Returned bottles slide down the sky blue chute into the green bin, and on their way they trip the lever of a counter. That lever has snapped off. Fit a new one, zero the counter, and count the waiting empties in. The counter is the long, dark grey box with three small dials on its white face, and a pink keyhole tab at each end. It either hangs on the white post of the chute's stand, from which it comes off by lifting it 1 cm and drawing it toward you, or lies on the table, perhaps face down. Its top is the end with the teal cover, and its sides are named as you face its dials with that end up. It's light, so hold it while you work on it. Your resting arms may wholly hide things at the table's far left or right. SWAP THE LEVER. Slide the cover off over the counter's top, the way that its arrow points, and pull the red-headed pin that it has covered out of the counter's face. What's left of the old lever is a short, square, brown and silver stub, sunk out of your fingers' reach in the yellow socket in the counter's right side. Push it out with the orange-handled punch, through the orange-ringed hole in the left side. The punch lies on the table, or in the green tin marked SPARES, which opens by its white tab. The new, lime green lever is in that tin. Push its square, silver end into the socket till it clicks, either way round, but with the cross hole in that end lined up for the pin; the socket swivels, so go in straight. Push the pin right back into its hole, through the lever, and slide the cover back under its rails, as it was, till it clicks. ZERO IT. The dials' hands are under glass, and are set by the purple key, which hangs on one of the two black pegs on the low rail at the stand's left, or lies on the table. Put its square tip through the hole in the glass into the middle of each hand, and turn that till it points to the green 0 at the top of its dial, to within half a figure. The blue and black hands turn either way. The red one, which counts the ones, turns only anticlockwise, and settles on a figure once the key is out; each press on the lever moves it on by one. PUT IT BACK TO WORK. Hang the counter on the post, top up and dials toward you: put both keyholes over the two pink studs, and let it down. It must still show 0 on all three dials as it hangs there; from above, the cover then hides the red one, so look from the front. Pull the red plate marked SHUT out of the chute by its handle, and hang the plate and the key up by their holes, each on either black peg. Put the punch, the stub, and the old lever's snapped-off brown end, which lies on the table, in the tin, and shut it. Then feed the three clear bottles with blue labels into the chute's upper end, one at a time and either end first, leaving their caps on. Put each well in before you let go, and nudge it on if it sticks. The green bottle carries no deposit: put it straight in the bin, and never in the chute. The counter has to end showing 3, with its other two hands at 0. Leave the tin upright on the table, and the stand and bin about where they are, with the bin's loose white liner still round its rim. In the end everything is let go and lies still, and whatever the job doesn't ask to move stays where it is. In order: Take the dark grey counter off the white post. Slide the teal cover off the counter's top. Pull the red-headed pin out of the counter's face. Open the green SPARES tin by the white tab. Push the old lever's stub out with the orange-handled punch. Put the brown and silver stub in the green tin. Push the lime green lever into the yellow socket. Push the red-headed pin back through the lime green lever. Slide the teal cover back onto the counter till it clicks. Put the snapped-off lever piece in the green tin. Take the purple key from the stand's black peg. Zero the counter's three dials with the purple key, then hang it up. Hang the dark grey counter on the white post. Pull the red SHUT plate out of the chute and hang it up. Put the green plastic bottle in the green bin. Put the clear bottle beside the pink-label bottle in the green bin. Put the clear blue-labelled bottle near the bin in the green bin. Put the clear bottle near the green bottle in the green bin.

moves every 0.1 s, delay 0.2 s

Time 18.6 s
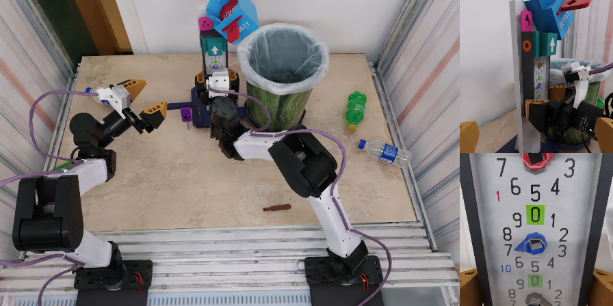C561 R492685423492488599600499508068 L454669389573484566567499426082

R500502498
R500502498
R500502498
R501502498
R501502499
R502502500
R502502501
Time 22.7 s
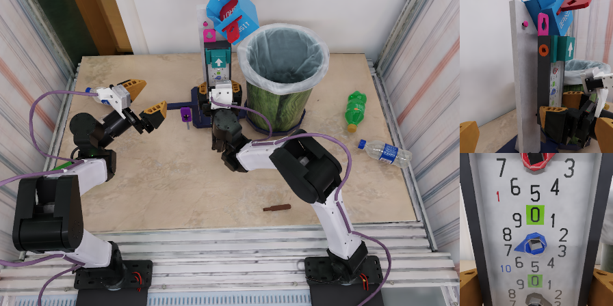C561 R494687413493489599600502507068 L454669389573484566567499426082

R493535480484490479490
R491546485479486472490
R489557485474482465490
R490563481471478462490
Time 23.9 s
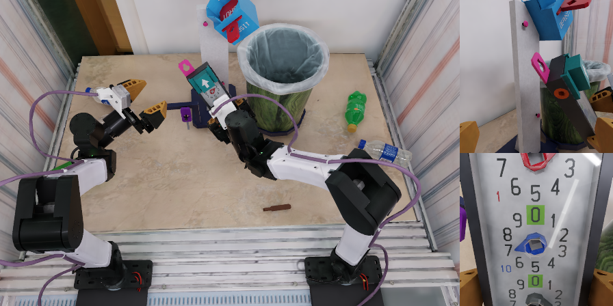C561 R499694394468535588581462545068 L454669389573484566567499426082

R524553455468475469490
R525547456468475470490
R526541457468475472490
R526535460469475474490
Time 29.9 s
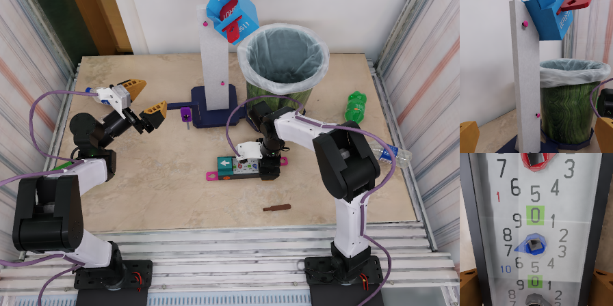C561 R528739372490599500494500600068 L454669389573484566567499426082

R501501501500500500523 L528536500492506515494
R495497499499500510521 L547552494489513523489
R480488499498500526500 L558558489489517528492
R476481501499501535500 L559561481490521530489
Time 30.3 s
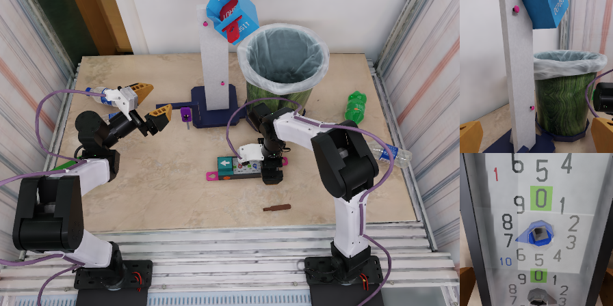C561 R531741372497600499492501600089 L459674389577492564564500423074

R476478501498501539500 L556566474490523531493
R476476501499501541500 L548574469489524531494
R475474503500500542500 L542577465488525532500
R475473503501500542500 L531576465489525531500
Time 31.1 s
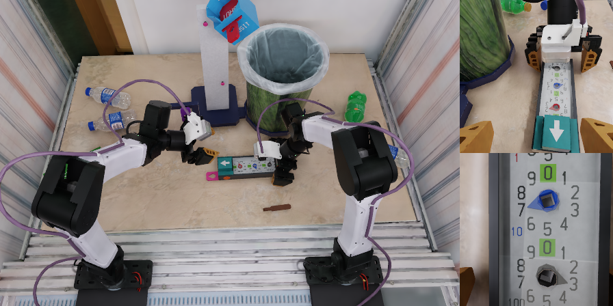C561 R533740370456590493494505600090 L492711374586547517518504402060

R482467508505498543500 L505531494498506510500
R482469510506499542500 L502519496499504506500
R484472511506499541500 L501510498500502504500
R485474511506500536500 L500504500
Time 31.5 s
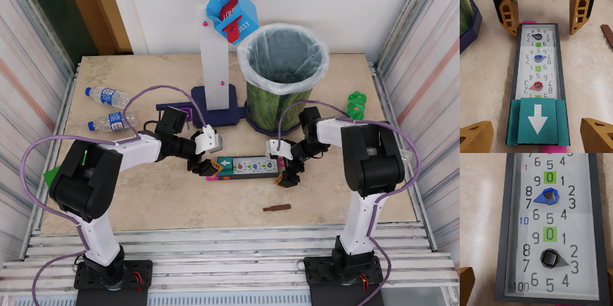C561 R535739369436576491494506600090 L495723370580560506508500400060

R487476512507501531500 L500502501
R487475512507501524500
R487475512507501520500
R487476512507501518500
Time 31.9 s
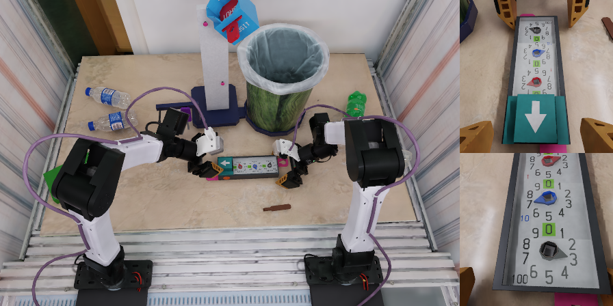C561 R536739369423563491493506600090 L494725370579561506508500400060

R486475512506501517500 L500502499
R487475512506501517500 L500503498
R487475512506502516500
R488476511505502516500
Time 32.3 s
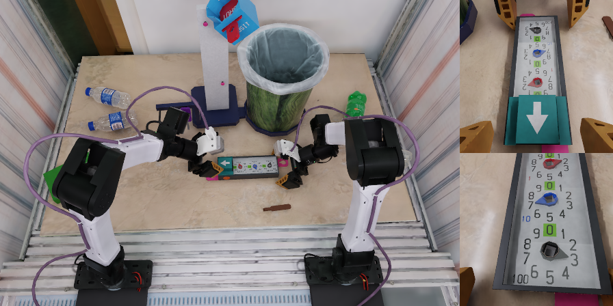C561 R535739369421561491493505600090 L495725370579562506507501400060

R489478509504501514500
R490480506502501512500
R491483503501501510500
R493486503501501508500
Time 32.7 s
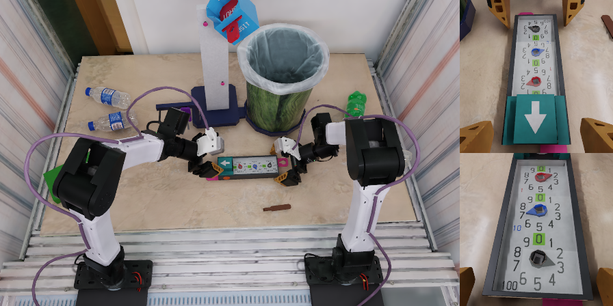C561 R534737371417556494493501600090 L495725370578562505506500400060

R495489501500500506500
R497492500500500503500
R499495500
R500497500
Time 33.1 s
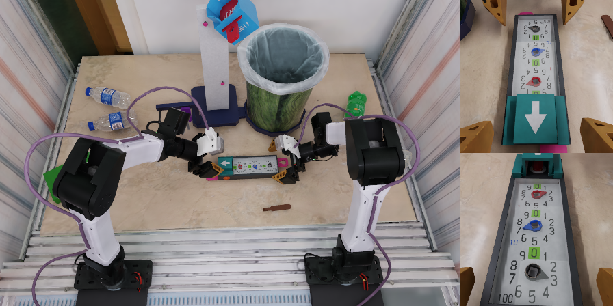C561 R532735372414550495494500600090 L495725370578562505506500400060

R500498500
R500498500
R500498500
hold
hold
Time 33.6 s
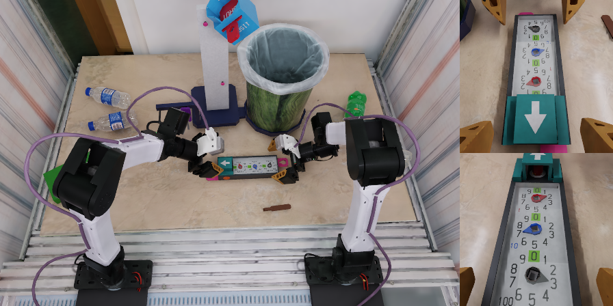C561 R532734372413549495494500600090 L495725370578562505506500400060

hold
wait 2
R497503499
R494505498499501500500
R495506499
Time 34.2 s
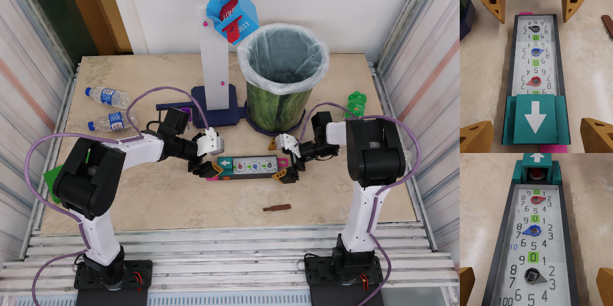C561 R532733372413549495494499600090 L495725370578562505506500400060

R493508498
R493509498501501500500
R492510498
R494508499
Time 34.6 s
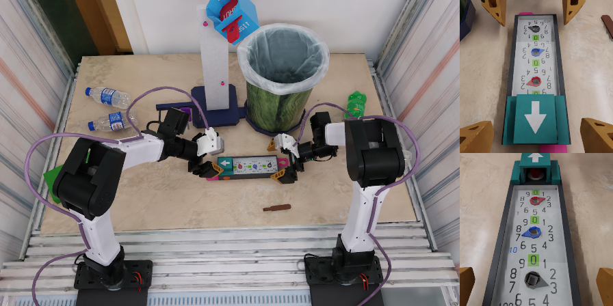C561 R531734372413549495495502600090 L495725370578562505506500400060

R494508501
R493509501
R494510500
R495509499
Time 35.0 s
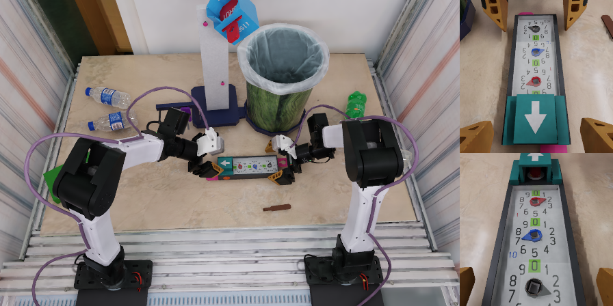C561 R529735372413549496496502600090 L495725370578562505506500400060

R498508499
R499509498
R499509498
R499509498
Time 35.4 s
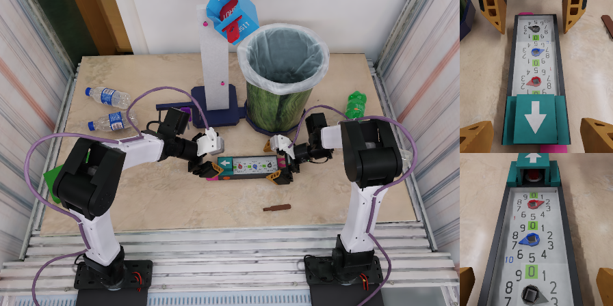C561 R528735372413549496496501600090 L495725370578562505506500400060

R499507498
R499507498
R500506499
R500505499
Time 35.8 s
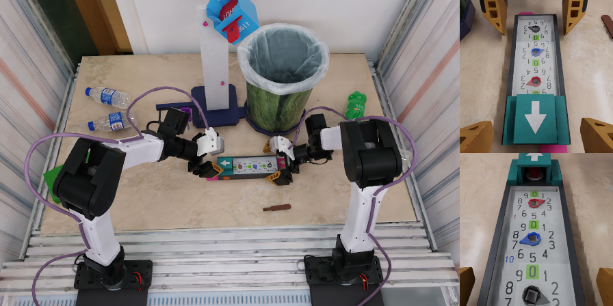C561 R528736372413548497496500600090 L495725370578562505506500400060

R501505499
R501505499
R501504499
R501503499
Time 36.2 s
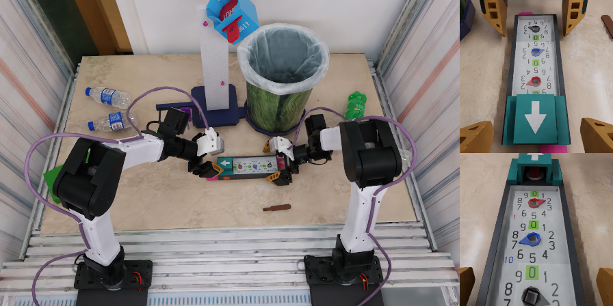C561 R528736372413548497496499600090 L495725370578562505506500400060

hold
hold
R500500500500500500460
R500500500500500500460
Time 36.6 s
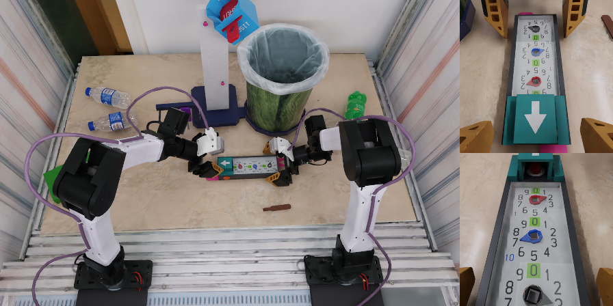C561 R528737372413549496496500600090 L495725370578562505506500400060

R500500500500500500460
R500500500500500500460
R500500500500500500460
R500500500500500500460
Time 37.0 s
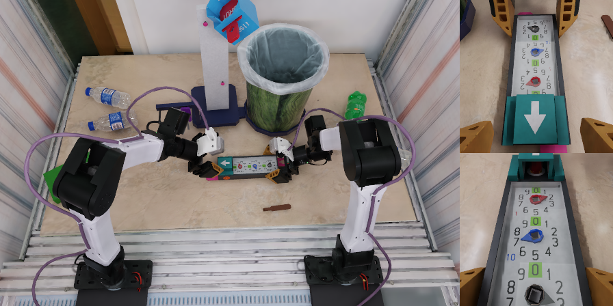C561 R528737372413549496496500600068 L495725370578562505506500400060

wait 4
R500501500 L502504501
R500502500 L504508501500501500500
L504508501
L505508502
L505505503
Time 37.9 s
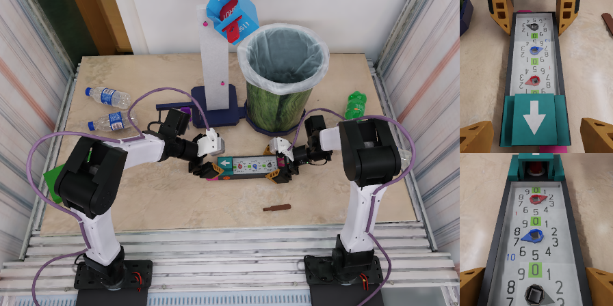C561 R528737372413549496496500600068 L495727369578562504506499400060

L506505504
L504504503
L504504503
L504505503
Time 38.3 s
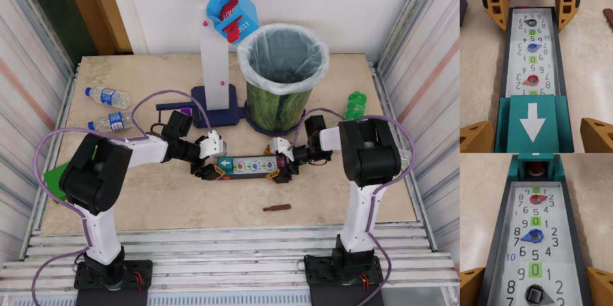C561 R528737372413549496496500600068 L496730369578562503505499400060

L504506502
L503505502
L501503502
L500501501
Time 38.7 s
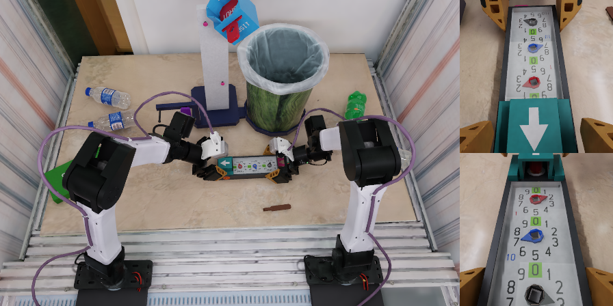C561 R528737372413549496496500600068 L497731370578562504504500400060

hold
hold
hold
hold
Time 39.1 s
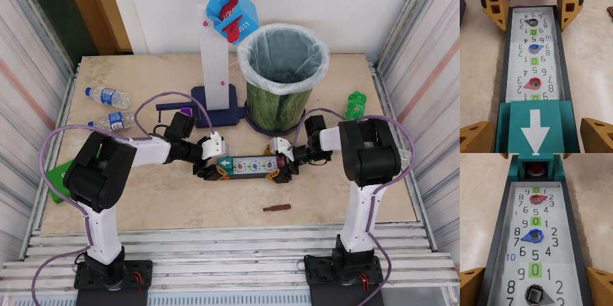C561 R528737372413549496496500600068 L498731370579562504504501400060

hold
hold
hold
hold
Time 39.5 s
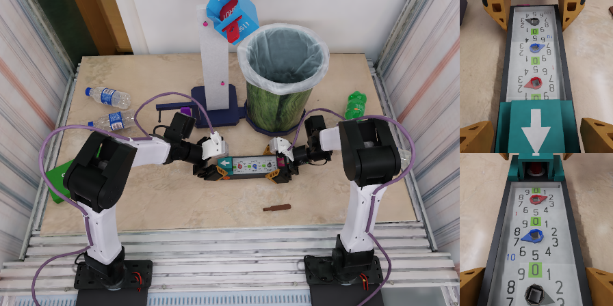C561 R528737372413548496496500600068 L498731370578562505505500400060

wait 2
L500500500500501499495
L500500500500501499495
L500500500500501500495
L500500500500501500495
L500500500500501500495
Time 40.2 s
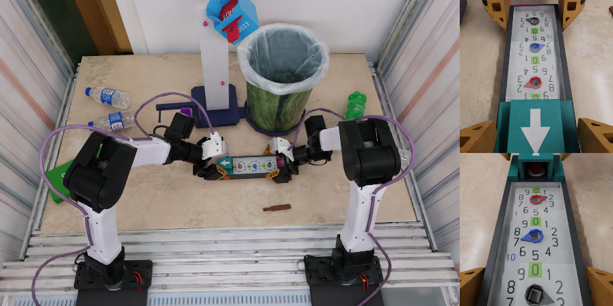C561 R528737372413548496496500600068 L498732370578562505506500400055

L500500500499501500495
L500500500499501500495
L500499500500501499495
L500498501500501499495
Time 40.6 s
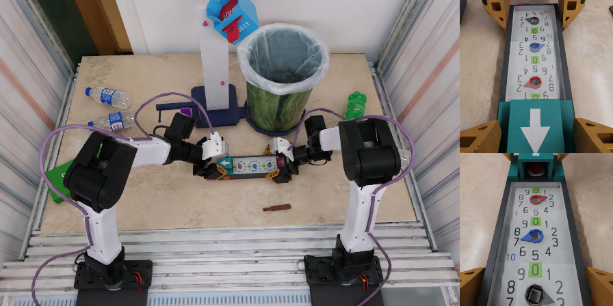C561 R528737372413548496496500600068 L498732370578562504506500400048

L501497501500501499495
L501497500500501499495
L502497500500501499495
L501497500500500499495
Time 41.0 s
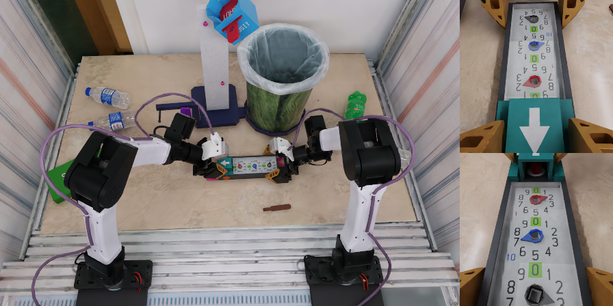C561 R528737372413548496496500600068 L498732370578562504505500400041

L501498500500500500495
L501498500500500500495
L500498500499500500495
L500498501500500500495
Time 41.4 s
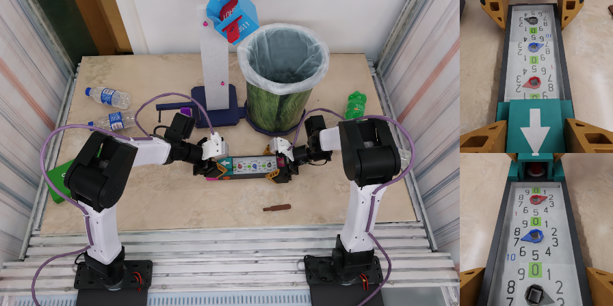C561 R528737372412548496496500600068 L498732370579562504505500400036

L500499500500500500508
hold
hold
hold
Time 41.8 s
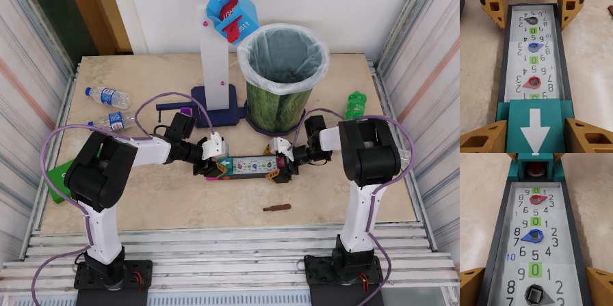C561 R528737372412548496496500600068 L498732370578562504505500400036

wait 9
L497500502500499500500
L494502503499498501500
L491503503499497502500
L489504504499496503500
L488503502499496502500
L488502500500497502500
L484501500500498501500
L480500500501500501500
L475500499
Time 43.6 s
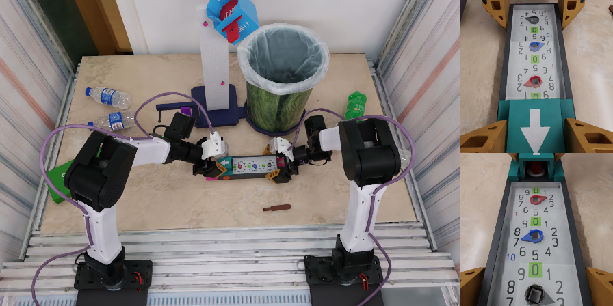C561 R528737372412548496496500600068 L497732370578562504505500400036

R502501500 L472500499
R502501499 L478500499
R502501499 L480500499
R502501499 L481499499502498502500
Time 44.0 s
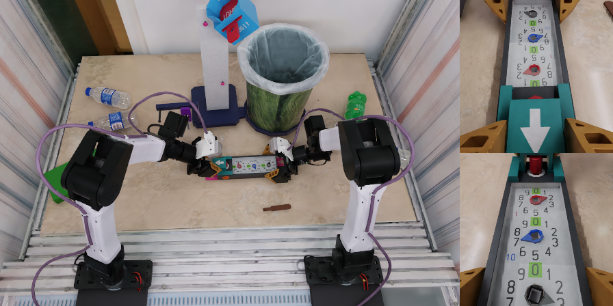C561 R527737372412548496496500600068 L493732370579561502504498400036

R502501499 L481499498501498502500
R501501499 L483499498501498502500
R501501498 L484499498502498502500
L484499498502498502500
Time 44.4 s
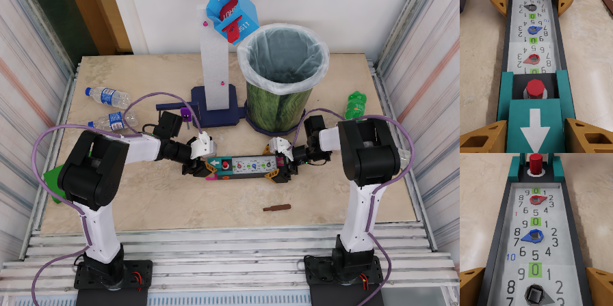C561 R527737372412548496496500600068 L490732370579561502504498400036

L482499498502498502500
L484499498
L488499497
L491499497
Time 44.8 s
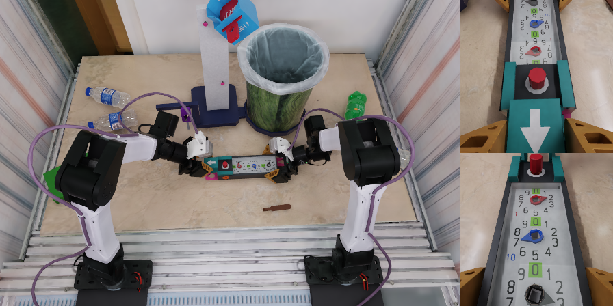C561 R527737372412548496496500600068 L487732370579561503504499400036

L493499496
L493499495
L493499495
L494499496
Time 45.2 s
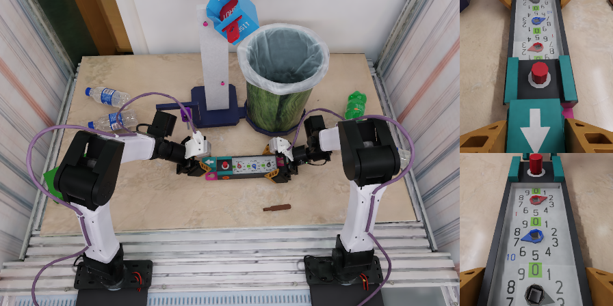C561 R527737372412548496496500600068 L486732371579561503504500400036

L496501498
L497503499
L498503499
L498503500
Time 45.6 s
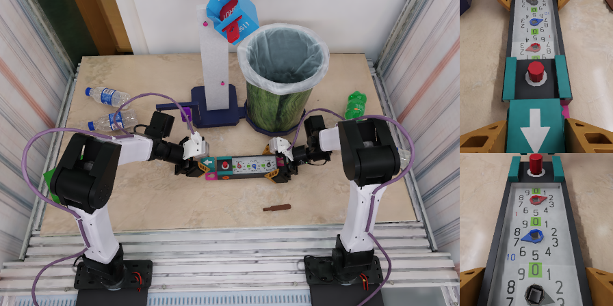C561 R527737372412548496496500600068 L485731370579561504505501400036

L499502500
hold
hold
hold
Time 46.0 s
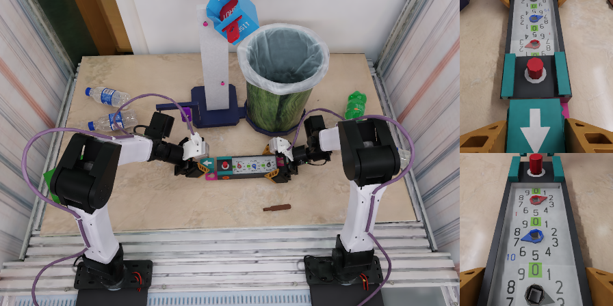C561 R527737372412548496496500600068 L484732370578562504505501400036

hold
L500491500
L499483499
L491480495501499501500
L484481492502498501500
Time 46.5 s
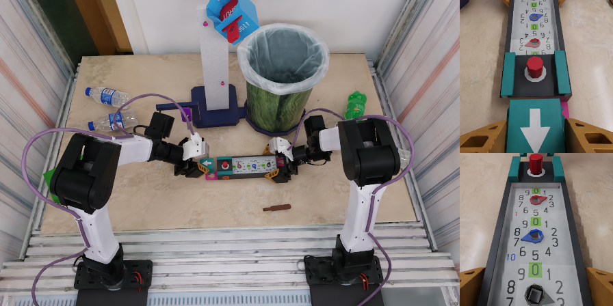C561 R527737372412548496496500600068 L484731369578562504505500400036

L476490490502497502500
L471500486501497502500
L473512492499497501500
L476519499498498499500
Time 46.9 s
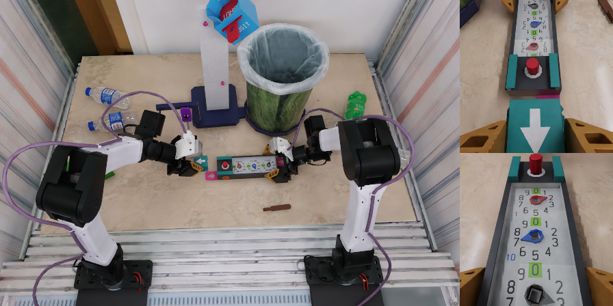C561 R527737372412548496496500600068 L479725367578562509508504400036

L484525507
L490533509499501496500
L498535504498502496500
L503529501499503495500
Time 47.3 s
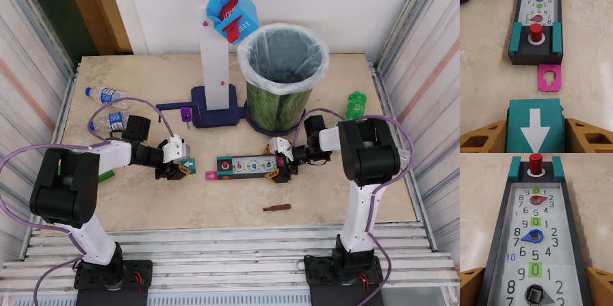C561 R527737372412548496496500600068 L470730367576564512514502401036

L506516502501503495500
L507508503502503495500
L506504503502502495500
L506504501501502495500
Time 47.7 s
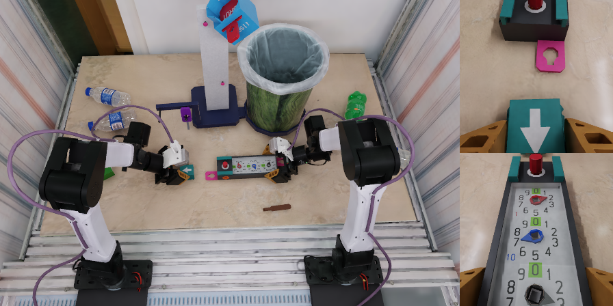C561 R527737372412548496496500600068 L468738367575565510513499401036

L506504500500502495500
L506504500500502495500
L505503500500502496500
L504502500500501497500
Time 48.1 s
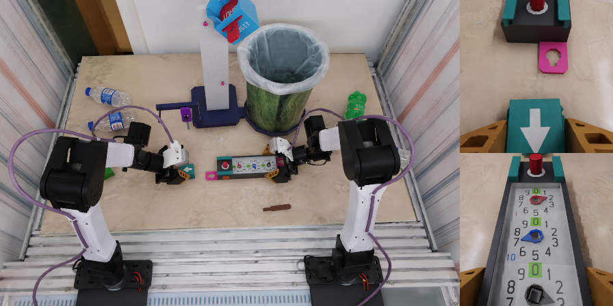C561 R527737372412548496496500600068 L469738367576564510513500401036

L502500500
hold
hold
hold
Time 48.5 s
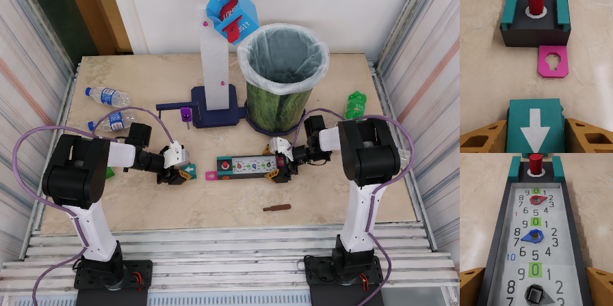C561 R527737372412548496496500600068 L470738368579561510512500401036

hold
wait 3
L500501500499500501516
L500501500499500501516
L500501500500500501510
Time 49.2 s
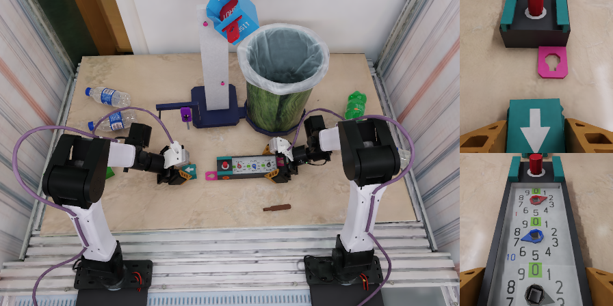C561 R527737372412548496496500600068 L470738368579561509512500401039

hold
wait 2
L492492494497501501500
L484484488495501501500
L483477491498502504500
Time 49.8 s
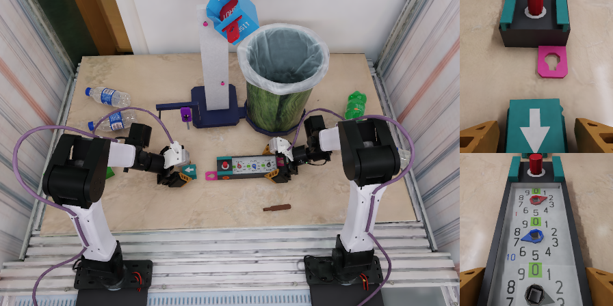C561 R527737372412548496496500600068 L470739367579561509511500401051

L485469498503503506500
L497469503510510514495
L503476503513514522495
L511481501515519527495
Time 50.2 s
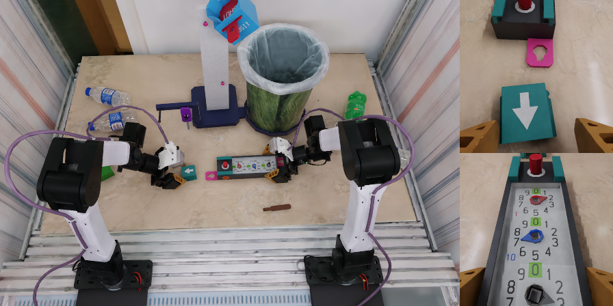C561 R527737372412548496496500600068 L466735365577564506510497401051

L517482498517522529500
L516481501519522530495
L514479503521522531495
L512478506523522531495
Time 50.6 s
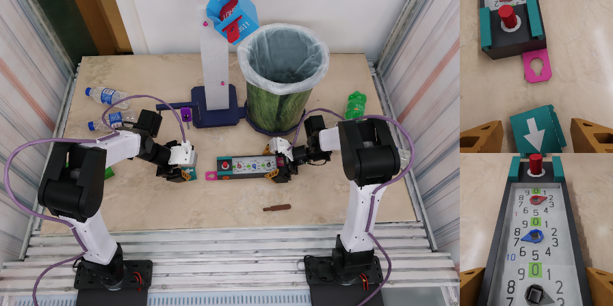C561 R527737372412548496496500600068 L472731366562578502489512401045

L511477507523522530495
L510478508523521530495
L509479509523521531495
L509483510523520532495
